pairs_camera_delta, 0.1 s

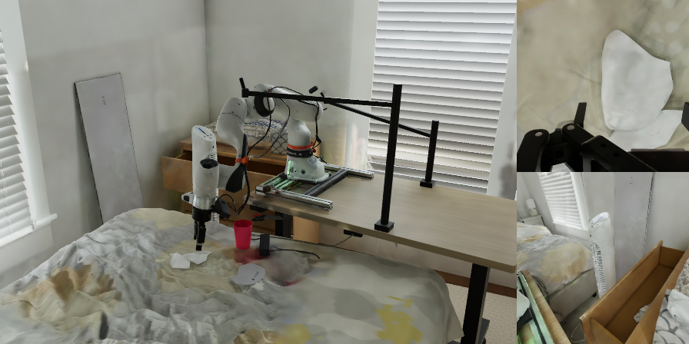R -239 286 1993, -17 94 31, 20 34 -92, 89. Camera 1073, 0 -94 -33

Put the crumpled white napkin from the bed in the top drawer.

position x=-11 y=+34 z=-5 rotation rx=-1.4 ry=-0.6 rz=+1.3
